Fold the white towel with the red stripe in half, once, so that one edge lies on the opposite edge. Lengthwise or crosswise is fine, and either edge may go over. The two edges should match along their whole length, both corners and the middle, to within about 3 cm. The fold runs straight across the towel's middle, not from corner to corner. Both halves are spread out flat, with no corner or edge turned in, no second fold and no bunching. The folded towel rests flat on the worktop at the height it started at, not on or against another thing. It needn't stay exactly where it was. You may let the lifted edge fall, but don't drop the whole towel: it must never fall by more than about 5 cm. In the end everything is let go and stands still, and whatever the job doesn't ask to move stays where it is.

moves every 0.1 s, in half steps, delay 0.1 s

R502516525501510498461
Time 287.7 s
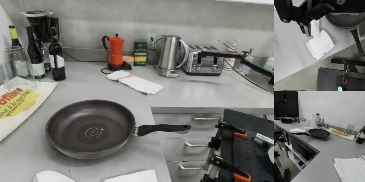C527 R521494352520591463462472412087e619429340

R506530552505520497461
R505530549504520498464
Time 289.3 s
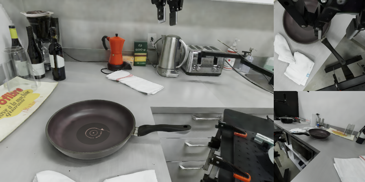C527 R524515387508593465424483438048e615430345

R513556577511534493500
R515544560508526494500
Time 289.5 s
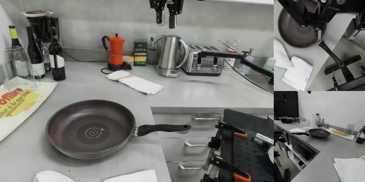C527 R524518392506594466419485443048e614430346

R513546561508526494500
R512550566510528495500
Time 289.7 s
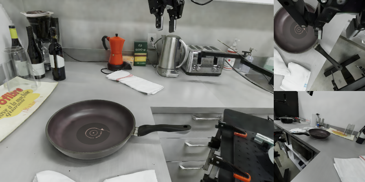C527 R525522397505594466416486448048e613430347

R513556577511534493500
R513546559510526495500
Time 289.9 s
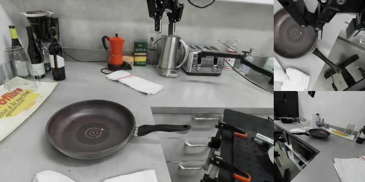C527 R525525402503595468412488454048e611430349

R515548560510526495500
R514550564511530493500
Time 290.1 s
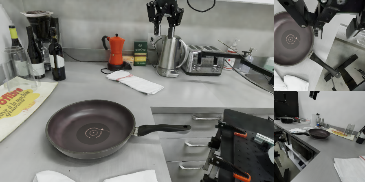C527 R525528406502595469409489459048e610431350

R516556574511534493500
R514546557508526494500
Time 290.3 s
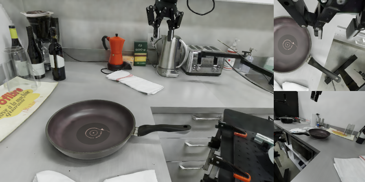C527 R526532411501596471406490466048e608431352

R515548560508526494500
R512552566509528492500
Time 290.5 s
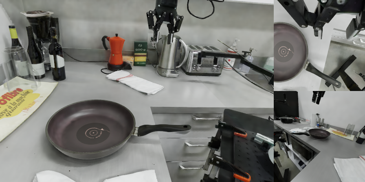C527 R527535415500596472404492472048e607432353

R513558574511534493500
R510544559508526494500
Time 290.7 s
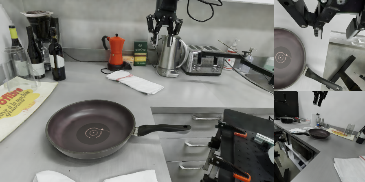C527 R527539420499597474402493479048e605432355

R512546560508526494500
R510548566508530494500
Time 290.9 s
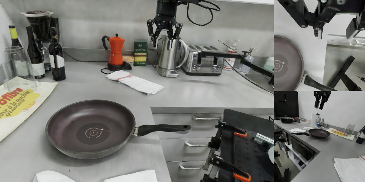C527 R528543424499597475401495485048e603433357

R509554576511534493500
R506542561507526495500
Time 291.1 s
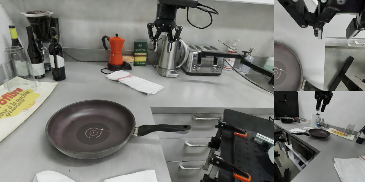C527 R529546429498597478400496492048e601434359

R505548562507526495500
R504550566507530495500
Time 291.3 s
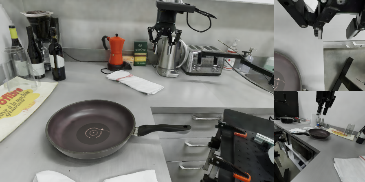C527 R530550433498598479400497497048e599435361

R503558574508534494500
R502546557505528497500
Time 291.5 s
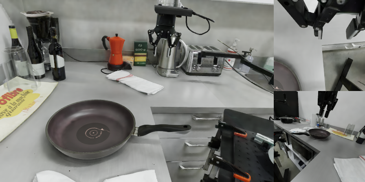C527 R531554438498598481400499505048e597436364

R500550558505528497500
R499552562505532497500
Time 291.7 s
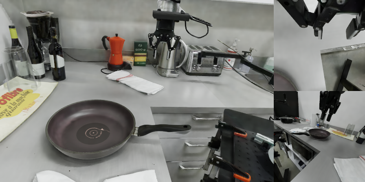C527 R531557442498599483401500510048e595438366

R500558571507536498500
R497546556504528498500
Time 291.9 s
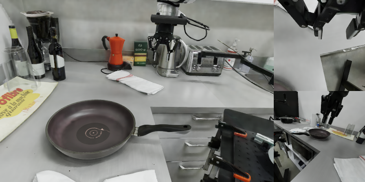C527 R532561446498599485402501518048e592440368

R499552557504528498500
R498556561506532500500
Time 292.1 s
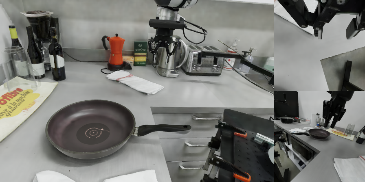C527 R532565450498599486403502524048e590442371

R498564570507536498500
R499550554504528498500
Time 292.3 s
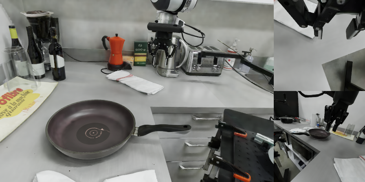C527 R533569454498599489405502531048e587444373

R499554554504528498500
R498558558506532500500
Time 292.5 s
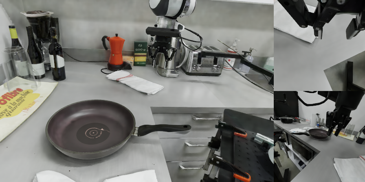C527 R533573458499599490407502536048e585447376

R500566565507536498500
R500554552506528500500
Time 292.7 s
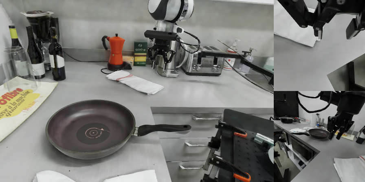C527 R533577462498600492410502544048e583449378

R500558552507528498500
R499562557507532498500
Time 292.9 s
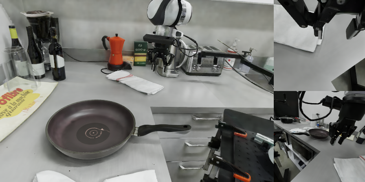C527 R534582465499600493413502549048e580452380

R499566560507534498500
R500556550506528500500
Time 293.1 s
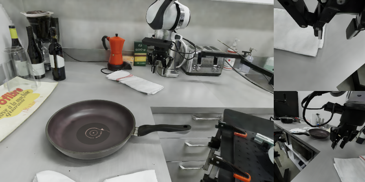C527 R534586469499600495417502555048e578456383

R499552544506524500500
R498546540504522498500
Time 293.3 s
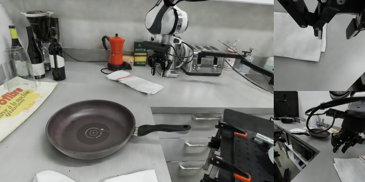C527 R535590472500600496420502560048e576459385

R497540534503522500500
R497534531504520501500
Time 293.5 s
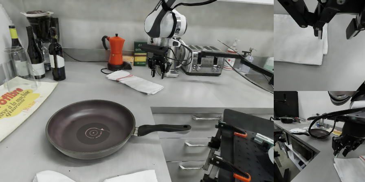C527 R535593474501600497422502563048e575462386

R498530527504518501500
R499524523504514501500
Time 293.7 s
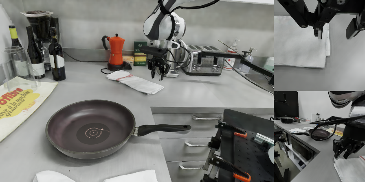C527 R535596476501600498425502566048e574464387

R497520519502512501500
R497518519502512501500
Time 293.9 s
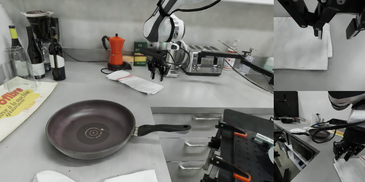C527 R535597477501600499426502567048e573465388

R497518519502512501500
R499518517502512501500
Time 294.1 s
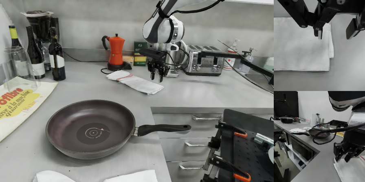C527 R535598478501600499427502569048e572466389

R498514514502510501500
R499510510502508501500
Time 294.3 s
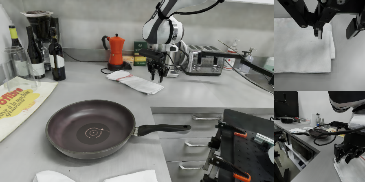C527 R535600479502600499428502570048e572467389

R499506507500506503500
R498502506500506503500
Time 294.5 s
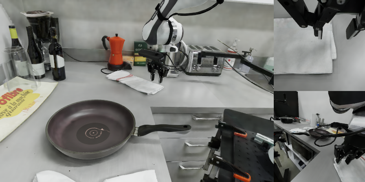C527 R535600479502600499429502570048e572468389

R499500504500506503500
R499500504500506503500
